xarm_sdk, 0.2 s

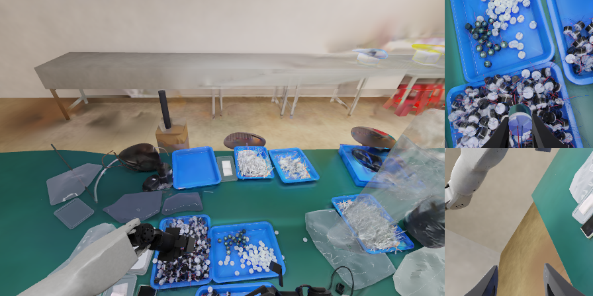R 318 -17 305, 0 100 1, 49 1 -87, 37. L 488 181 254, 18 -54 -82, -95 13 -29, 18. Base. Camera 155 60 991, 78 -1 -62, 0 -100 1
right.set_servo_cartesian([318.3, -17.5, 305.4, -89.4, -29.3, -0.2])
right.set_gripper_position(349)
left.set_servo_cartesian([488.0, 180.8, 254.3, -160.6, -29.0, -107.4])
left.set_gripper_position(173)
base.move(0.0, 0.0, 0.0)

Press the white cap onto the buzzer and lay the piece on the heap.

right.set_servo_cartesian([318.5, -17.4, 305.2, -89.5, -29.3, -0.2])
right.set_gripper_position(359)
left.set_servo_cartesian([503.8, 191.4, 253.1, -162.2, -25.5, -105.2])
left.set_gripper_position(124)
